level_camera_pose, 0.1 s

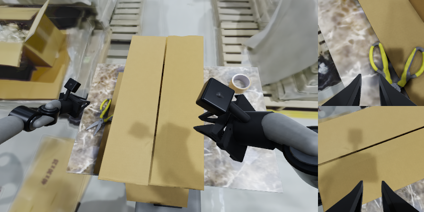R 70 334 102, -60 73 32, 47 0 88, 25. L -369 602 298, 29 79 54, 85 5 -53, 23. Camera 729, -6 91 40, 100 7 0
R518584276440573532547500588025 L408651324529579554585505447023

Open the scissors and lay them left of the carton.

done
